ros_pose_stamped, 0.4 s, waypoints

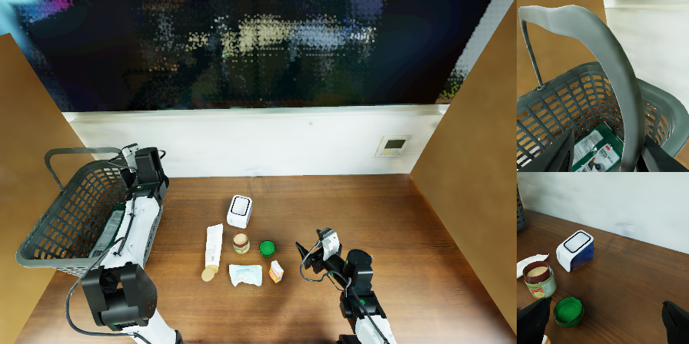R 296 -161 209, 83 51 -22, 52 -85 -1, 79. L 476 438 359, 55 79 -26, 78 -60 -19, 46. Camera -48 -7 894, 69 1 -73, 0 -100 -2
right_pose: {position: {x: 0.2960, y: -0.1614, z: 0.2089}, orientation: {x: -0.751, y: -0.210, z: -0.601, w: 0.173}}
right_gripper: {position: 0.0790}
left_pose: {position: {x: 0.4757, y: 0.4376, z: 0.3593}, orientation: {x: -0.737, y: -0.299, z: -0.507, w: 0.333}}
left_gripper: {position: 0.0463}

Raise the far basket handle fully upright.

right_pose: {position: {x: 0.2962, y: -0.1615, z: 0.2087}, orientation: {x: -0.754, y: -0.210, z: -0.599, w: 0.171}}
right_gripper: {position: 0.0805}
left_pose: {position: {x: 0.4537, y: 0.4396, z: 0.3593}, orientation: {x: -0.703, y: -0.369, z: -0.535, w: 0.289}}
left_gripper: {position: 0.0457}
